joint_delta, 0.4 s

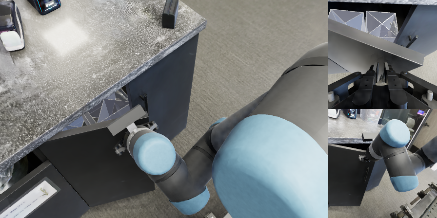R joints -175 -50 122 -196 -103 6, 601 136 -71, 57 -17 -80, -12 -98 13, 12. Camera 263 325 714, 37 -34 -86, -67 -74 0

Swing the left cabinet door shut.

R432567476368574429499
